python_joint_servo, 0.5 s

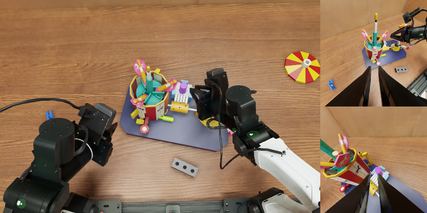R joints 22 73 30 14 -13 11, 334 -71 157, 70 54 -47, 47 -84 -27, 17. L joints -17 37 51 -52 12 9, 203 151 266, 67 -42 -61, -53 -85 2, 17. Camera 30 36 886, 33 -1 -94, -2 -100 0
right.servo_j([0.392, 1.277, 0.532, 0.247, -0.231, 0.189])
right.gripper.move(0.017)
left.servo_j([-0.295, 0.653, 0.896, -0.915, 0.217, 0.150])
left.gripper.move(0.017)

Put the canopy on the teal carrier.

right.servo_j([0.253, 1.394, 0.654, 0.207, -0.101, 0.234])
right.gripper.move(0.025)
left.servo_j([0.302, 0.264, 0.822, -1.131, 0.706, 0.425])
left.gripper.move(0.016)
